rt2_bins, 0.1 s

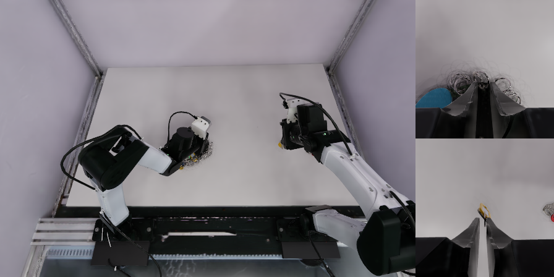R 286 -254 129, 62 14 -77, 21 -98 0, 3. L 344 37 31, 73 -53 -44, -59 -80 -1, 11. Camera -115 -1 853, 49 3 -87, 0 -100 -3

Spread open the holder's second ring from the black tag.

0 128 128 128 128 128 128 255 128 129 128 128 128 128 202
